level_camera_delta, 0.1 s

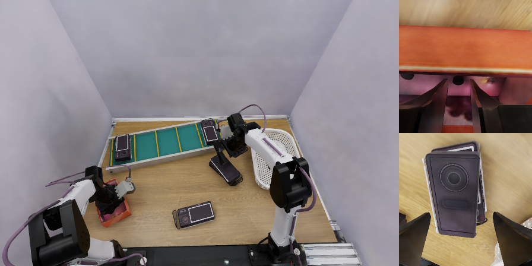R 133 777 461, -31 93 20, 82 15 55, 86. L -406 870 257, 15 99 8, 57 -2 -82, 29. Camera 887, 0 78 62, 100 1 0

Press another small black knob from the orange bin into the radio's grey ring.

R502500495499500498501 L500500500500500500499
